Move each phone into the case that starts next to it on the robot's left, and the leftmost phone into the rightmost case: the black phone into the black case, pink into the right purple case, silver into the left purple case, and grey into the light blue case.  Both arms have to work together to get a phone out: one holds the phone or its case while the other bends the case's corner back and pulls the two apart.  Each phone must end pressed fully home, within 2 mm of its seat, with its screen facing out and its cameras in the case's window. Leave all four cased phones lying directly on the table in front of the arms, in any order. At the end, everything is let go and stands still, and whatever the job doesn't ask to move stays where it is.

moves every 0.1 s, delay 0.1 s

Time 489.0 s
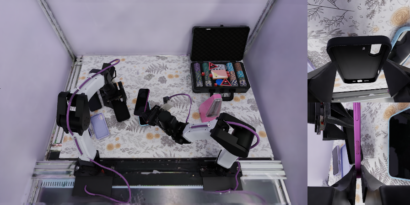C560 R487710359438527574557581518008 L452727375512599510591485539075

R495489499502497505493 L480527462486485509490
R497494500501498502493 L485533470488490507490
R499498500 L490536477490494506490
L493531485493497504490
L494530488494498504490
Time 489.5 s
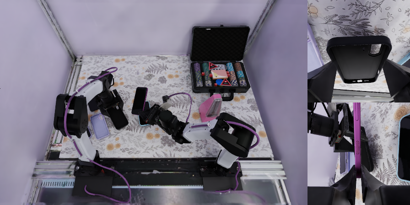C560 R485707359435523572552583521008 L448733369506600505586492550075

L494526487493499504490
L494524484491499504490
L494521483490499504490
L494521481490499504490
L494520481490499504490
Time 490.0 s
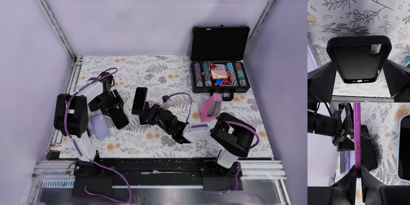C560 R485707359435523572552583521008 L448735371506600508586491551075

L494520481490499504490
L495517482490500503490
L497510487493500502490
L498503491496500501490
L498502493
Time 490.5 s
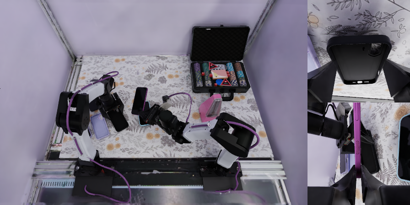C560 R485707359435523572552583521008 L447739368503600502585496552075

L498502493
L498501494
L498501494
L499500497
L501498502
L502498504
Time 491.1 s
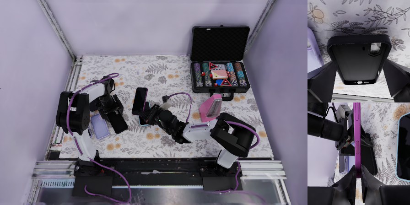C560 R485708358435524572553582521008 L446740365502600498585499552075

R500498501 L502498504
R500498501 L502498504
R500498501 L502498504
R500498500 L502498504
R499498500 L502498504
L501498504
R499498500 L501498504
R499498500 L501498504502500499514
R499498500 L501498503501500499511
R499498500 L501498503501500500511
R499498500 L501498503
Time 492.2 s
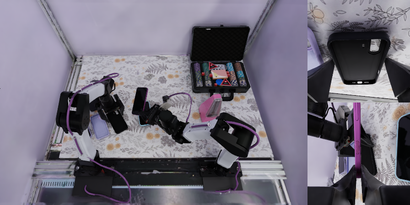C560 R486708359435524573553582520008 L446740365502600498585499552085

L500498503
R499498500 L500498503
L500488503
L501478503
L503466504503504498500
L504457502504507496500
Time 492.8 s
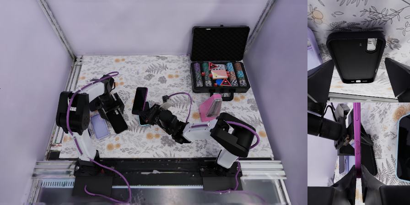C560 R485707359435524573553582521008 L447737367502600500585498552086

L508453503508515493500
L512454505511522489500
L516458506513527487500
L518461507514531486500
L519461509515532485500
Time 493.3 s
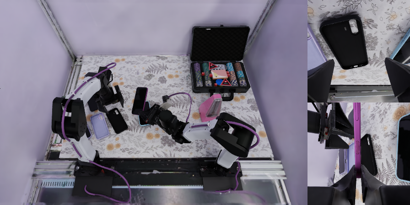C560 R485708359435524573553582521008 L450722370514599510593484532086

L520459511516534484500
L521458511517534483500
L522457511518534483500
L529457507517533483500
L537457504517532483500
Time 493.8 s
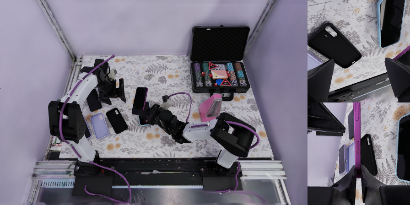C560 R485708359435524573553582521008 L457710376536592518593465492086

L548463497514526486500
L558470489510520489500
L560477485506513493500
L554479488505507494500
L538481495505501495500
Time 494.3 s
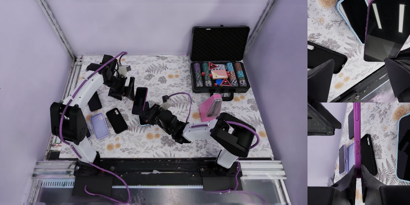C560 R485708359435524573553582521008 L472703373548587515585458468086

L527483500505499495500
L517484503506498496500
L511486505506498497500
L508486506506499497500
L507487506506499497500
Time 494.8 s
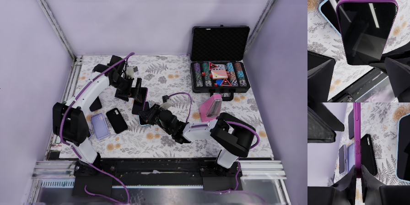C560 R485708359435524573553582521008 L479702371550586514584457468086

L507488505506499497500
L507488505506500497500
L506489504505500498500
L504493503503500499500
L502497502
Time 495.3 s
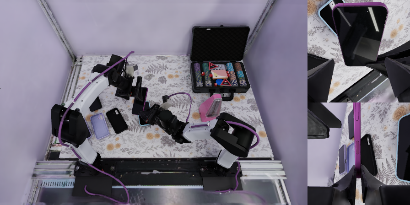C560 R485707359435524573553582521008 L481698372552584519583456466086

hold
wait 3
L503507501499500499500
L506513503499500497500
L508516503499500497500
L508520501497501497500
